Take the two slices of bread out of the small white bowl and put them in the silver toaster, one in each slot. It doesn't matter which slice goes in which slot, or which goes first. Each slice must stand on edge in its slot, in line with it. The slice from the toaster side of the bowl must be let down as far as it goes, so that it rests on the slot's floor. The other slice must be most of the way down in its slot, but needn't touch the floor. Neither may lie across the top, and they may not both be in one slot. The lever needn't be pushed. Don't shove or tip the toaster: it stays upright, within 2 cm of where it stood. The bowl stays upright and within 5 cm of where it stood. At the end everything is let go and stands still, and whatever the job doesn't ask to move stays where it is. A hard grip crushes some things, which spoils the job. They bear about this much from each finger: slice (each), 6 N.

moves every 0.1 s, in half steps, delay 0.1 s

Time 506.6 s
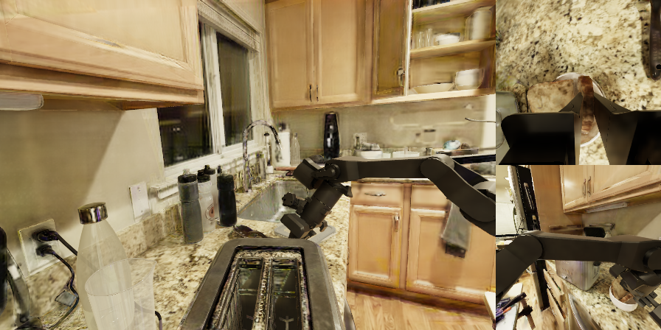C510 R523581400440580505553534578010

R511436522512508511500
R512444520510506510500
R509452516509506509500
R505476507504504505500
R502492501
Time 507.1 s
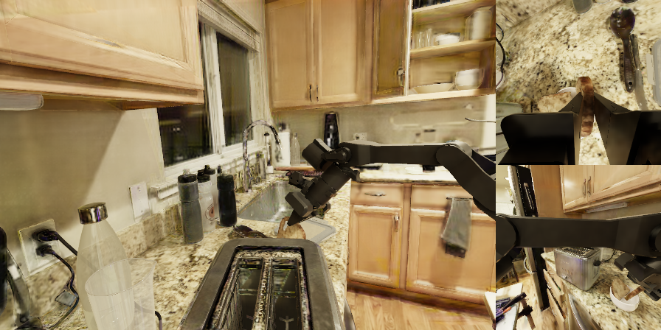C510 R525568405434574516554532578010

hold
hold
hold
R492480489499506502500
R485460478499512502500
R476428455497520505500
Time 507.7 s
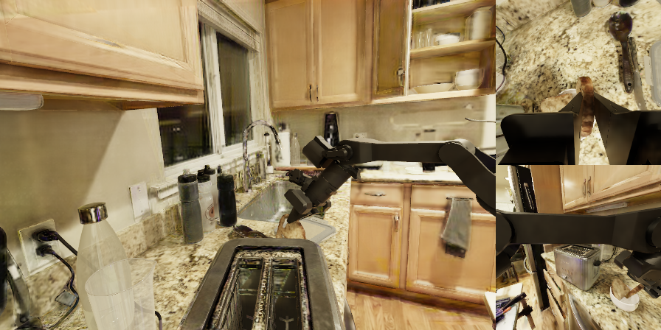C510 R525565404435574518556532576010

R473406440498528508500
R472398421494534511500
R475402411492536511500
R478412397486534513500
R482422390485534515500
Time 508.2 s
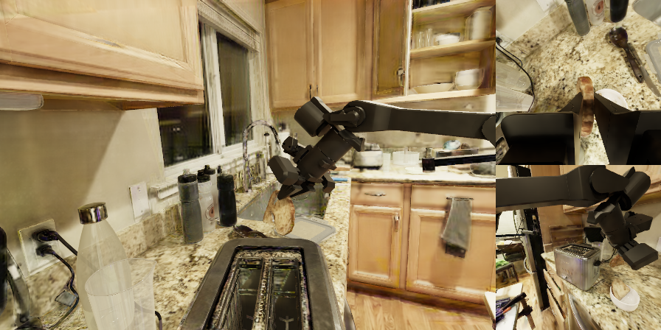C510 R519545389437571531571537561010

R490436381482534513500
R494448374481534510500
R502464367480534507500
R505474364479532505500
R514490373483528502500
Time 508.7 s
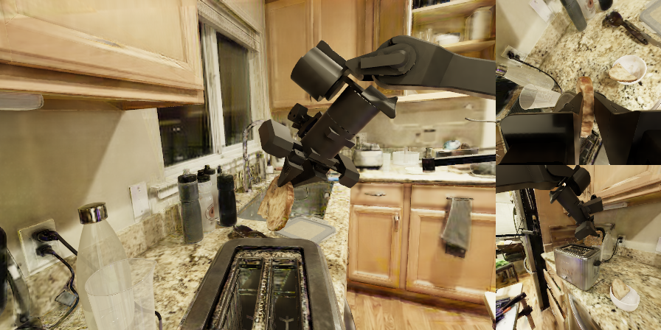C510 R516528354443571541582549530010

R518500382485524499500
R519506406488518496500
R520504422493514496500
R515502447496510498500
R512502461498508499500
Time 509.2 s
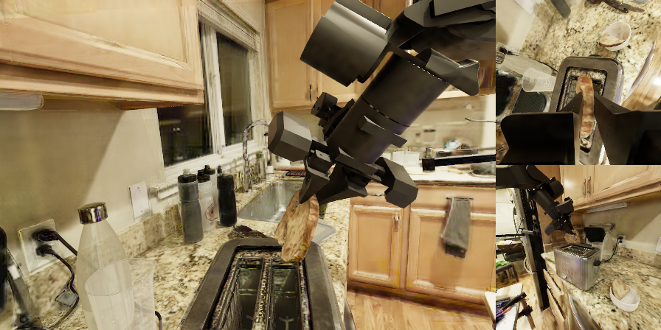C510 R521528329452576544587549511010

R507502483
R503500495
hold
hold
hold
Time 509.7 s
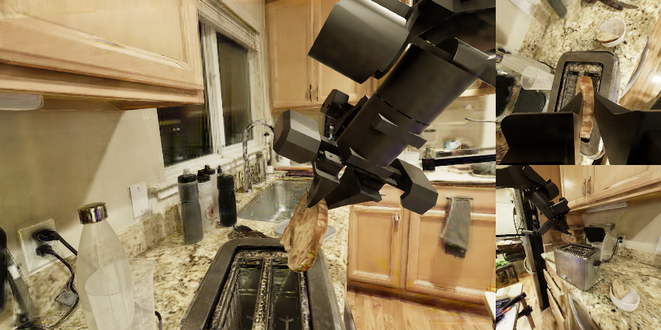C510 R522528325453576545587549508010

hold
R496516500497502496500
R490534501496504491500
R487548502495506488500
R486550504495508488500
R487550502494510490500
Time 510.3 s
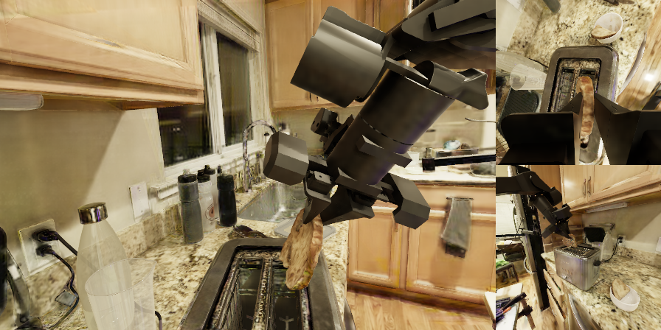C510 R520534325459579545590543505010

R487546502493512492500
R487540502495508493500
R487534502497502494500
R486524504
R485518503502496496500
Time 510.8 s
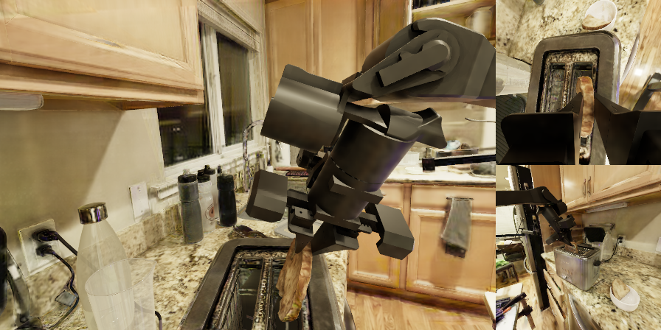C510 R517544326467584544593538498010

R488508501
R496502500
hold
hold
hold
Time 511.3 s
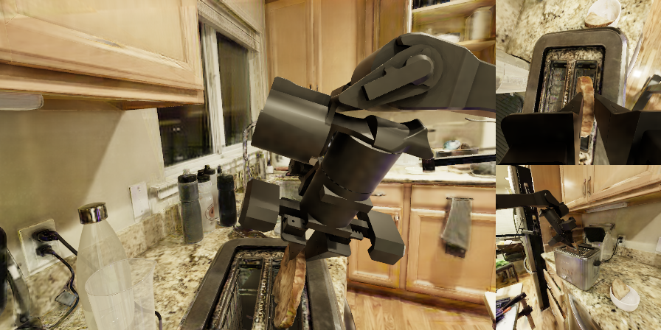C510 R515546326468584544593536500010

R497502501499500502515
R495500502499500502515
R496500500501500503508
hold
R501476498503496506500
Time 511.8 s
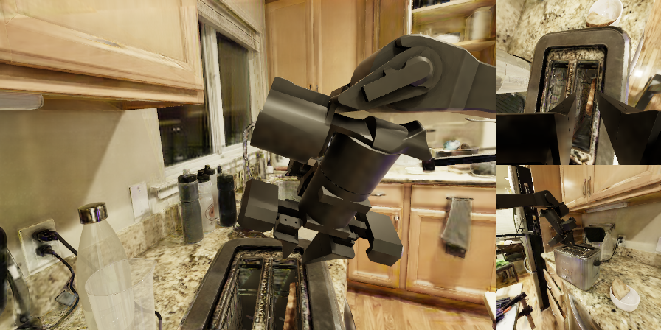C510 R515546326467583544593537500025

R499450497504494514500
R502438496506492519500
R502442496506492519500
R502468496503496511500
R501492498
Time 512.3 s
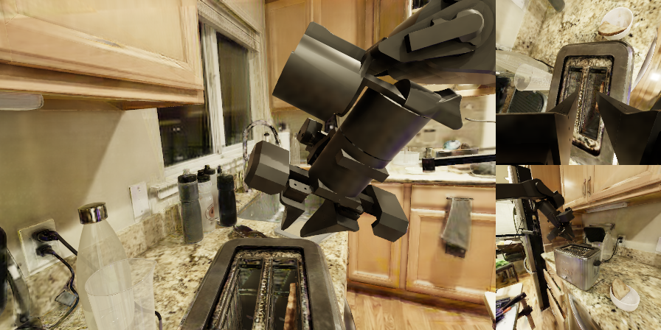C510 R515535326455577545587548506024

hold
hold
hold
hold
R498498524501498498540
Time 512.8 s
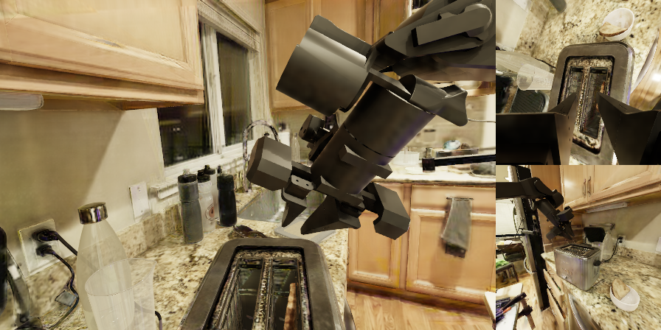C510 R515535326454577545587549506024

R497496544503496499540
R497494580509494500540
R497496603512490499526
R502498622515486497513
R507502629516482495500
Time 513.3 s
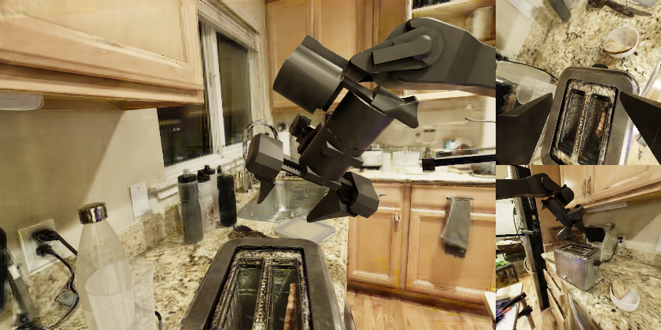C510 R514534343452574546587548513084

R510518628519478490500
R511528627521474486500
R513550619522464480500
R514566612520458476500
R510590590517452473500
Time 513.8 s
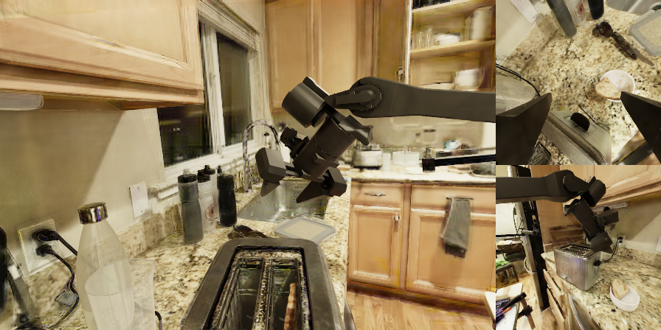C510 R517541375448573545584535541085

R505606571516446470500
R499612540513446473500
R497610521506450476500
R497590505502460483500
R496574500503466486500
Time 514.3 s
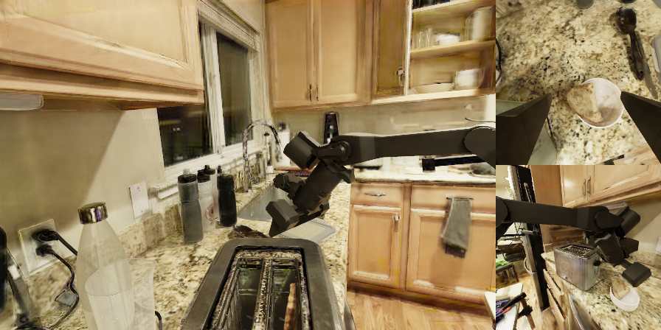C510 R517567387448581528563515576085

R497554496500476491500
R499538497501482494500
R499520497499492497500
R500506500
hold
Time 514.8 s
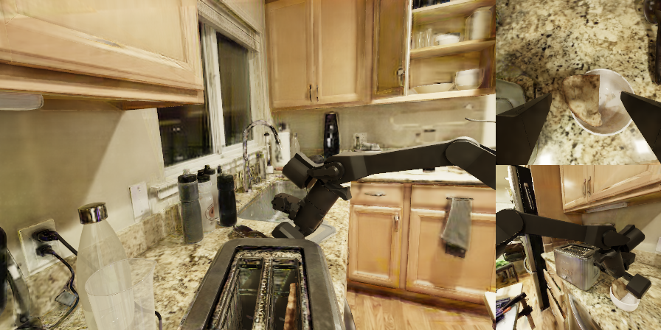C510 R517577386448584519551512585085

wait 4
R490514501501496503500
R482530504501492507500
R483542507500494504500
R485546506
R490536506
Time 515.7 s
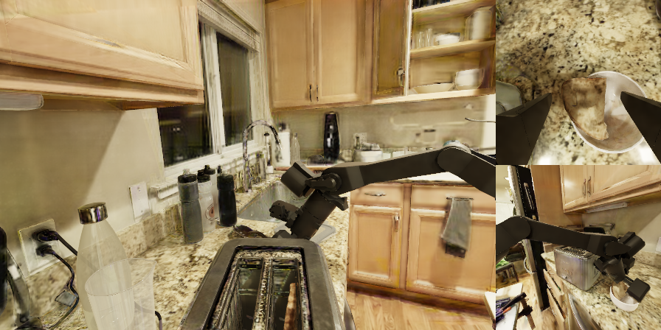C510 R514583387445582517548514587085

R493530505
R498516504
R500506500
R506500506
R509496509
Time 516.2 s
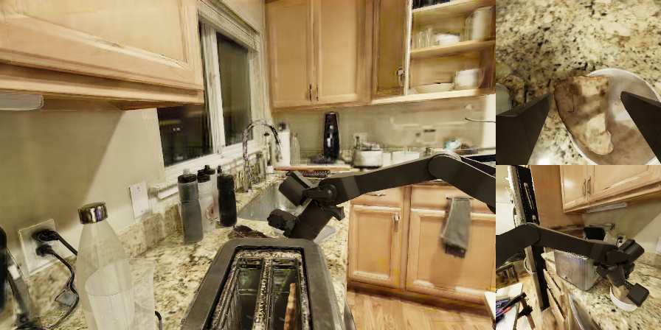C510 R513587388445582517548514587085

R513492514501502498500
R514488517502506496500
R513488514501508494500
R515484515502508492500
R516484518504510493500
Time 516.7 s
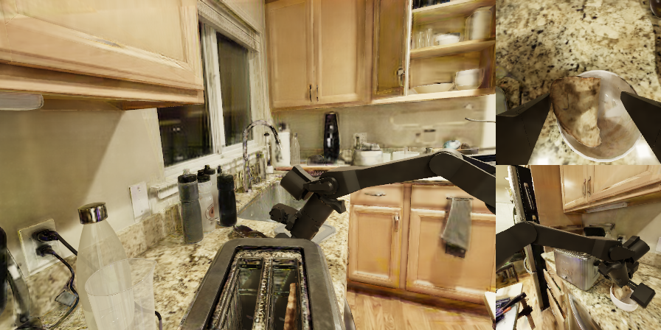C510 R515584391448583519551511586085

R518486521504512493500
R518486521502512492500
R519484519503512490500
R520486518503512490500
R517488518503512490500
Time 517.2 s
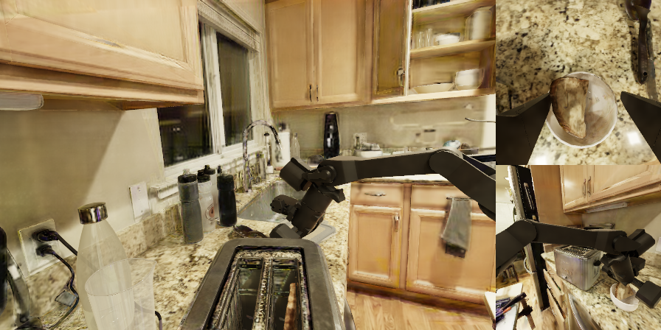C510 R519580395456586526558505581085

R519490519503512490500
R519488519505514491500
R511494513503508495500
R504498505
R489504487499504497500
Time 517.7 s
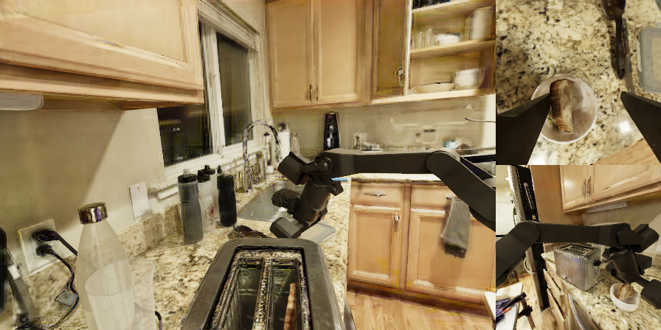C510 R523578399464588532565499576085

R476508473501506494500
R470506468
R472506471
R489506487
R497504496
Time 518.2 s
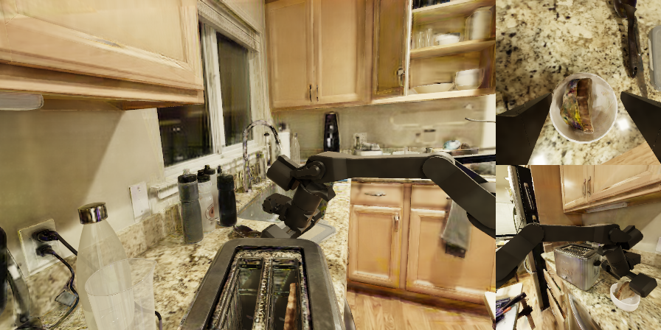C510 R517579393467588533566496575085

hold
hold
hold
hold
hold
R502510501499498502460
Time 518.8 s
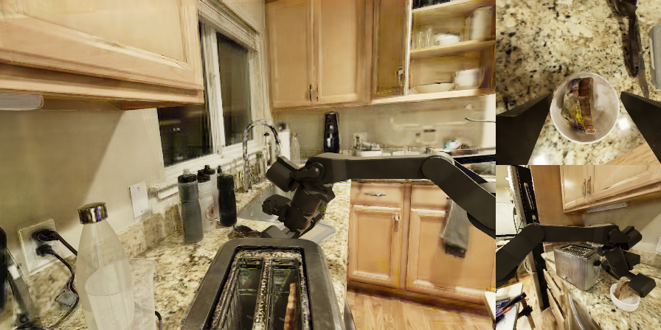C510 R517579393468588534567496574085

R503520504499498502460
R501522503499498502466
R502520501499498502488
R502510501499498502508
hold
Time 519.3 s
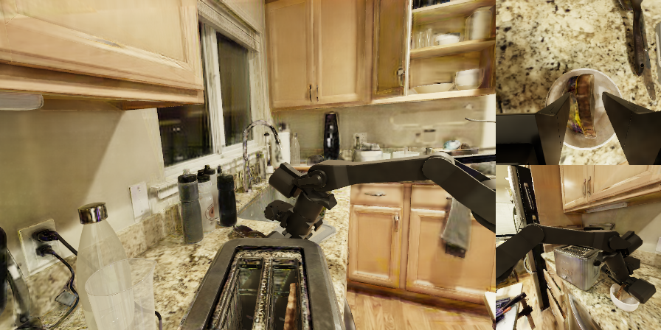C510 R518583393466588533566497575039

hold
hold
hold
R500496500500500500495
R501496503500500500495
R504496505500500500495
